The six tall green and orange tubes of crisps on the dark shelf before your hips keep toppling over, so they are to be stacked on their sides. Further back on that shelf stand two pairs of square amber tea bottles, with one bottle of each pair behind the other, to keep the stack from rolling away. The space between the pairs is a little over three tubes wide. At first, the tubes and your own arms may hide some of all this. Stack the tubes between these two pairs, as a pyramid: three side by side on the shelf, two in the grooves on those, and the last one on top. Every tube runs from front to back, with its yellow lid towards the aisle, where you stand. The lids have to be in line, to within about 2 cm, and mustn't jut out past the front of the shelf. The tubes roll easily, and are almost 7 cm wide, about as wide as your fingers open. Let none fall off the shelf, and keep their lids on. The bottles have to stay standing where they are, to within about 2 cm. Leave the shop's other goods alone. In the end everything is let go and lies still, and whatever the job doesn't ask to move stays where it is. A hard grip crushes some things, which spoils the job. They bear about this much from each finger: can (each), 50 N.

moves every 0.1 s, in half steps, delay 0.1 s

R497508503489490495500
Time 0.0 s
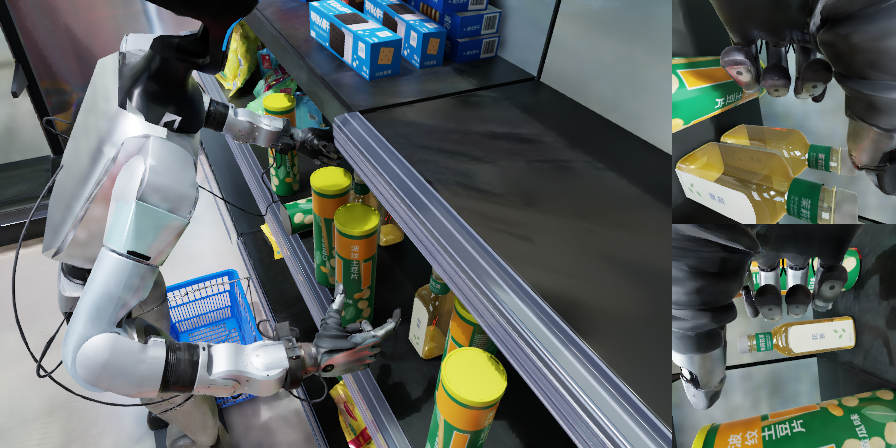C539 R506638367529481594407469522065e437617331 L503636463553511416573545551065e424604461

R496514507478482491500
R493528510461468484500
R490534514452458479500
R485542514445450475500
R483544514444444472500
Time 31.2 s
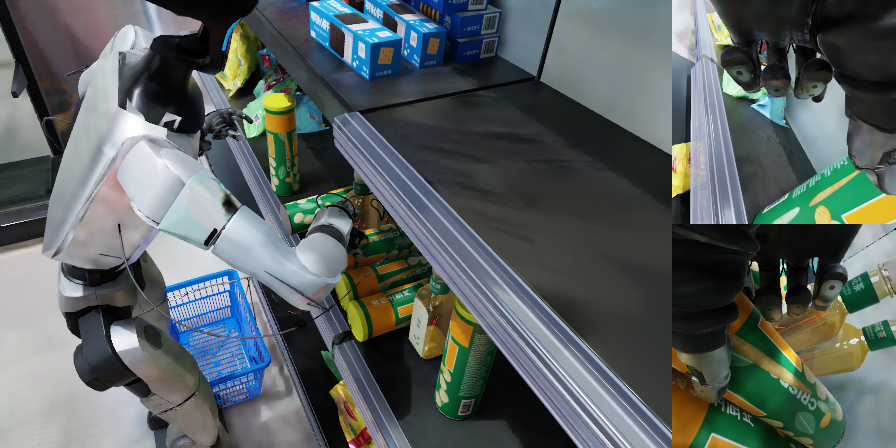C539 R511654421562577513539483410060e491609355 L446643501576564491512500599065e399596452

R503476518508498494490
R504478516508498494490
R502484513507498496490
R502490509
R501494504
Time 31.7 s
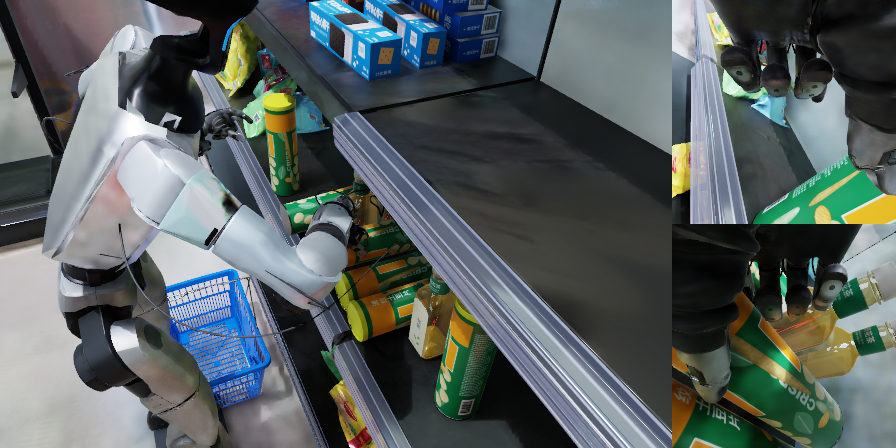C539 R512652423564575516540485409060e491609355 L446643501576564491512500599065e399596452

hold
hold
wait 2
R505512506 L524500497500502500500
R509526513501502496490 L548500492
R513534512 L568498489500504500500
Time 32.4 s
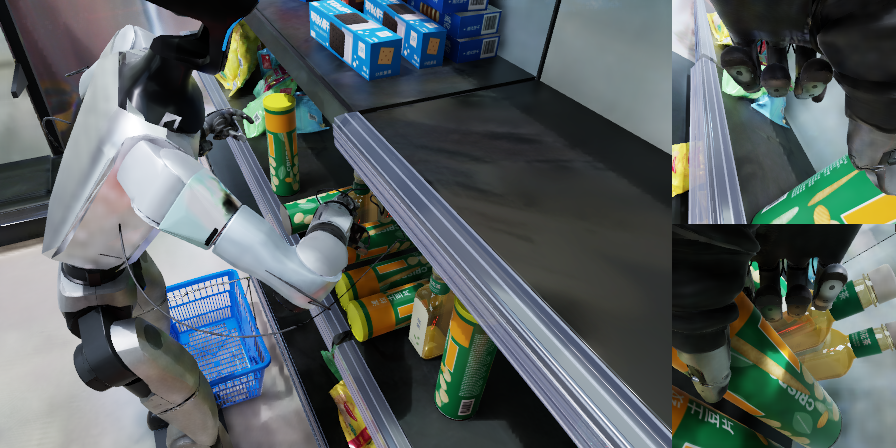C539 R512652424565574517540486409060e491609356 L448643500576564491512501599065e399596452

R513538506499502496490 L572498489
R510534503e504498520 L561498491
R508530500e507494519 L550498492
R505522497 L540498493
R502516494 L537498495
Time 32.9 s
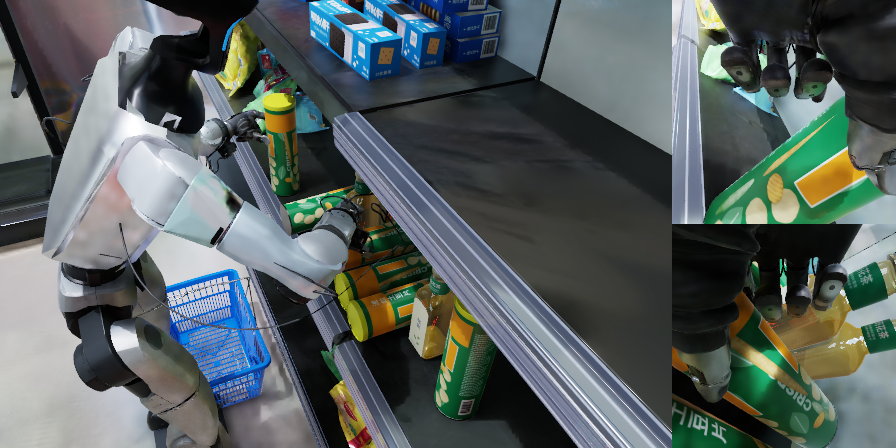C539 R514657427567572518539486409060e491611360 L461643499576564490513501599065e404599455

R500508494 L524496497
R499506498 L513496498
R499504498 L507494498
R499504498e507490504 L506494500
R501502498498500499514e507490504 L506494500502504499475
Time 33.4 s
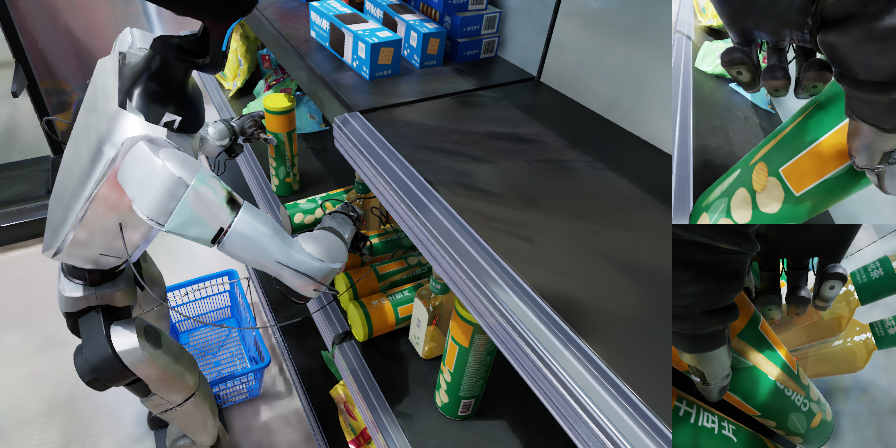C539 R514658426567572517539486409059e491611361 L463644498576564490513501599065e405599455

R501504496498502499508 L506494500502504499475
R499506498498502501505 L506496500502502499484
R499504498 L504496499502502499484
R499504498 L504496499501502498484
R499504498 L502496501
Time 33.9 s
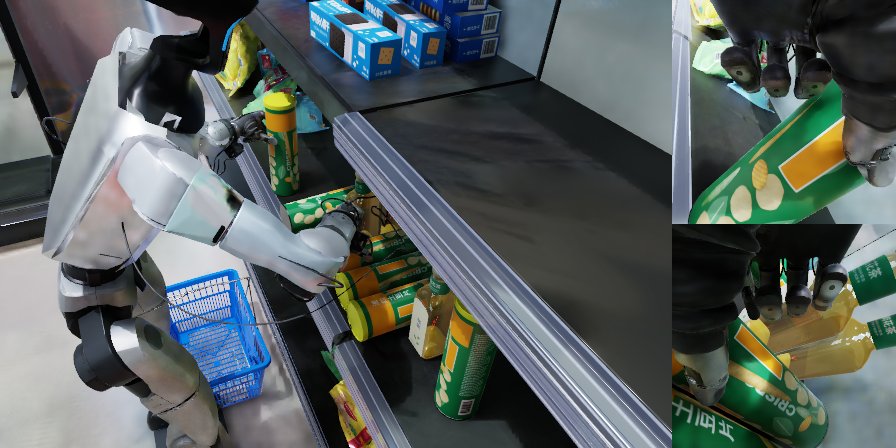C539 R515658426567572517538486409062e492610361 L464643498576565489514501599058e405599455

hold
hold
hold
hold
R489482497 L501482496502500501490
